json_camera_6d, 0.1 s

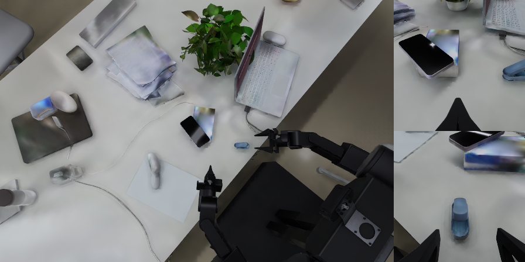R 274 49 1186, -89 7 44, 4 -97 23, 55. L 57 159 1106, 9 -81 58, 100 9 -2, 0. Camera 1244, 0 -25 -97
{"right": {"position": [0.274, 0.049, 1.186], "rotation": [-0.449, -0.225, -0.865, 0.037, -0.972, 0.234], "gripper": 0.055}, "left": {"position": [0.057, 0.159, 1.106], "rotation": [0.041, -0.583, -0.812, 0.995, 0.093, -0.017], "gripper": 0.000}}

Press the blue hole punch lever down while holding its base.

{"right": {"position": [0.278, 0.053, 1.192], "rotation": [-0.464, -0.230, -0.855, 0.037, -0.970, 0.240], "gripper": 0.055}, "left": {"position": [0.073, 0.147, 1.120], "rotation": [0.098, -0.579, -0.809, 0.968, 0.243, -0.056], "gripper": 0.000}}
